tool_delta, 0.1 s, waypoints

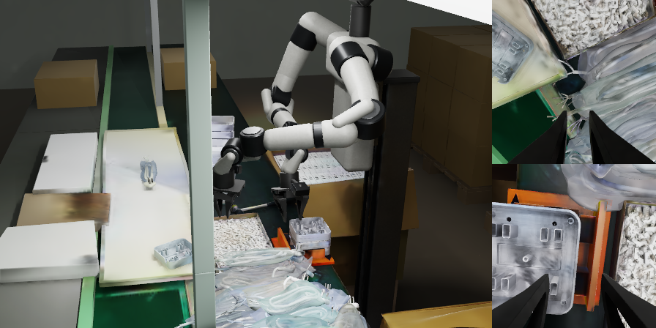R 137 829 1617, 8 94 -33, -96 -1 -27, 44. L -58 739 1466, 0 100 9, 97 2 -26, 19. Camera 944, 0 38 93, 100 0 0

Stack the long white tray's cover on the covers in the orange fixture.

R490500494502500497501 L505493509500501497501
